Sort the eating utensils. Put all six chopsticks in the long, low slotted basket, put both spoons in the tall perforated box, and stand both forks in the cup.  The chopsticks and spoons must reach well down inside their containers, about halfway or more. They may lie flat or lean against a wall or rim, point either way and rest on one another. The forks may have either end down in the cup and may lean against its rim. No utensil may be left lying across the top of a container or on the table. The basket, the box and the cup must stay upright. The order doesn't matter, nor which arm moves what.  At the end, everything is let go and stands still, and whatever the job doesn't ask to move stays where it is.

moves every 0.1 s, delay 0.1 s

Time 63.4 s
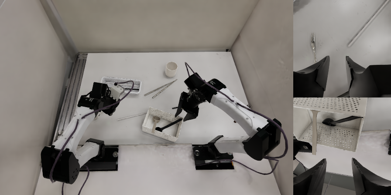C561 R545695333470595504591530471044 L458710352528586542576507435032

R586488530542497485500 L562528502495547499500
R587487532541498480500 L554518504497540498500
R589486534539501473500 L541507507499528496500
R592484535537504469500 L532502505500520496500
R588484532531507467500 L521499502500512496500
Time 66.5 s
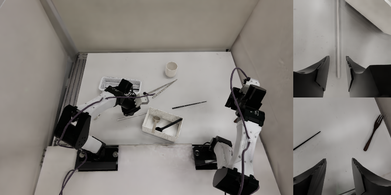C561 R610688350528567569593499464044 L481722352544589511527498404032

L499536502
L497540499500500500500
L497537497499500501500
L498527500
L499521502
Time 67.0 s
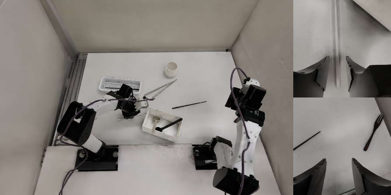C561 R610688350527567569593499464044 L481732351544589510526498403032

L498519500500500500500
L497519497498500501500
L496517496
L497515496
L497513497
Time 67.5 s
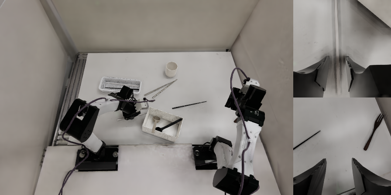C561 R610688349527568568593499464044 L481736352544589510526499403032

L497512497
L496512496
L496512495
L496512495
L495512494
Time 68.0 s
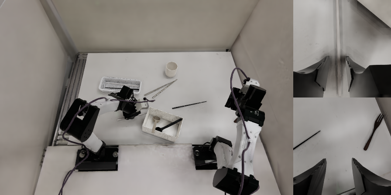C561 R610688349527568568593499464044 L481736352544589511526500403032

L495512493
L495511492497499502500
L494511491497500503500
L494511491497500503500
L494511491497500504500
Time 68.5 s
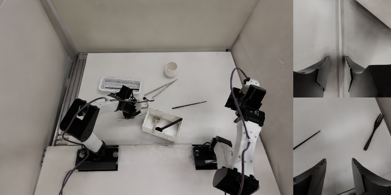C561 R610688349527568568593499464044 L482736353546588513526500403032

L494511491497500504500
L494511491496500504500
L494510492497500504495
L495508492497500503495
L495509492497500504490
L493506491497500504493
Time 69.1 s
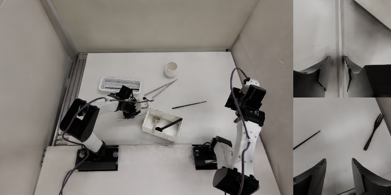C561 R610688349527568568593499464044 L482736353547587513526500403027

L493506491497500504488
L491507491497499505492
L492507491497499505489
L491506491497499505493
L491506491497499506488
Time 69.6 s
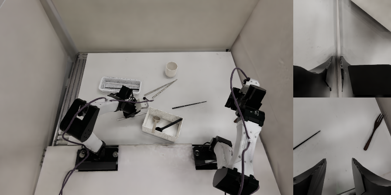C561 R610688349527568568593499464044 L483736353549587512525499403008

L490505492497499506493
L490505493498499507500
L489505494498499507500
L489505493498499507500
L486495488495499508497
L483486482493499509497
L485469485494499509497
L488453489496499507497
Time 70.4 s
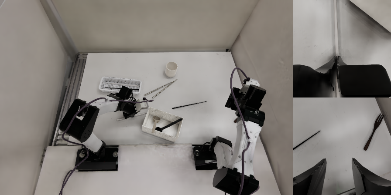C561 R610688349527568568593499464044 L480736349546589507525494403004

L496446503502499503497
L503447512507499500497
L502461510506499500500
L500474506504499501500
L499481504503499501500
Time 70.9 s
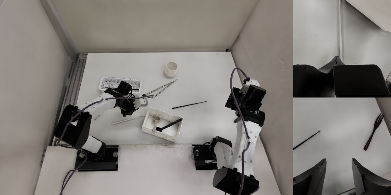C561 R610688349527568568593499464044 L480725349544590507526494404000

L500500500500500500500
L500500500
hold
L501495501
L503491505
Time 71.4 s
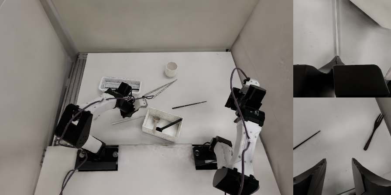C561 R610688349527568568593499464044 L479727348543590504526492404000

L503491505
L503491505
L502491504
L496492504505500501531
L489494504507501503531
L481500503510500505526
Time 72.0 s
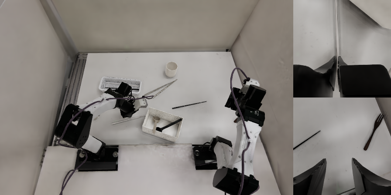C561 R610688349527568568593499464044 L479727348543590505525493404018

L474508500512499506500
L478516498509498505500
L487518500506498503500
L495515505505499502500
L497513506504499502500
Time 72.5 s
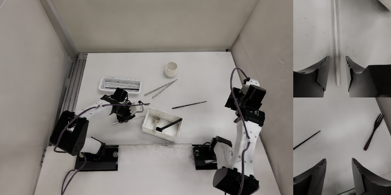C561 R610688349527568568593499464044 L473731345540591511526500403031

L496512504502499502500
L495511502500499503500
L496509501
L496507502
L496505502501499502495
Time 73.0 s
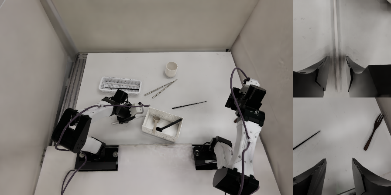C561 R610688349527568568593499464044 L473735345540591511526501403031

L496504502501499502495
L496503502501499502491
L496503501501499502494
L496503501501499502489
L496503501500499502492
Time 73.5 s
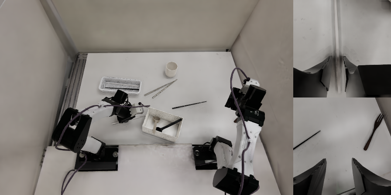C561 R610688349527568568593499464044 L473736345539591512526502403021

L497502501500499502489
L498501501500499501494
L499500502501500501488
L499500502501500501493
hold
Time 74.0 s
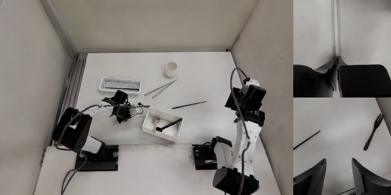C561 R610688349527568568593499464044 L472736345538592512526502404005

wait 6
L498494496498500501497
L496487492496500502497
L496476492496500502497
L497466492496500501497
L501458495498500499497
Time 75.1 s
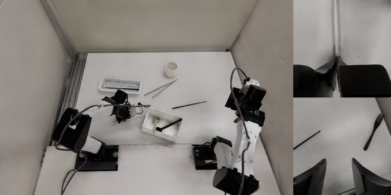C561 R610688349527568568593499464044 L470734345535593511527501404005

L503455497499500497497
L504462497500500497497
L504469497500500497497
L503479495499501497497
L503485495498501497497
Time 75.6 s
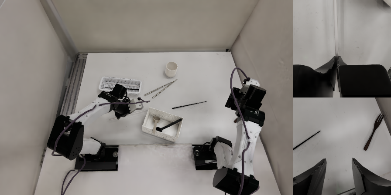C561 R610688349527568568593499464044 L471723347535592514527504404005

L504488495498501497497
L504488496499500497497
L505488497499500496497
L505488498500500496497
L505489498500500496497
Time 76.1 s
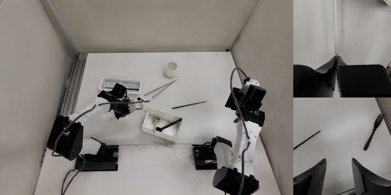C561 R610688349527568568593499464044 L470722346535593513526503404005

L505492498499500496497
L504496497498500497497
L503500497
L502501498
L501501499
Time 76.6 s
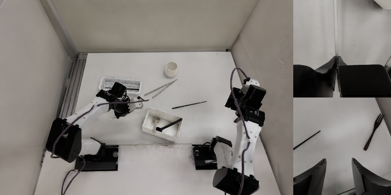C561 R610688349527568568593499464044 L472719346538592513526503403005

hold
hold
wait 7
L499499503499503501497
L498496506498505503497
L498489518497509504497
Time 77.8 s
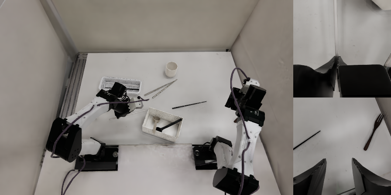C561 R610688349527568568593499464044 L472719346538592512526501404005

L498482528497512504497
L495478543496516504497
L493477552494519504497
L488482560493521503497
L484487563492522502497
